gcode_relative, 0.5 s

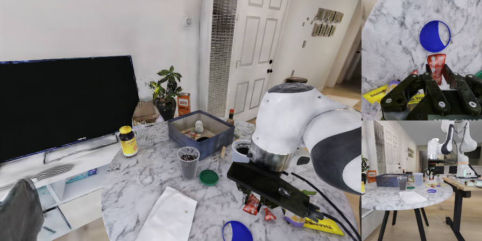R 396 188 110, 1 1 -100, 100 10 1, 30. Camera 334 529 529, 65 -61 -45, -70 -72 -3

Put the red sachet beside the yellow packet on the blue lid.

G91 G1 X0.0 Y37.3 Z-27.1 A-0.1 B0.0 C5.0 S0.0
